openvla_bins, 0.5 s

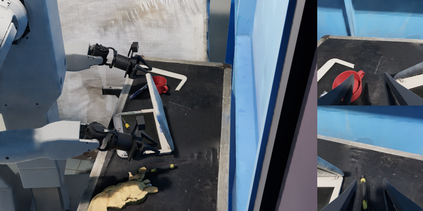R -11 142 1462, 91 21 36, 16 61 -78, 41. L -40 -140 1810, 94 31 13, -9 60 -80, 49. Camera 1139, 0 -79 -62

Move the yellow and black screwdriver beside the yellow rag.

111 113 160 107 65 101 113 127 128 112 137 193 149 150
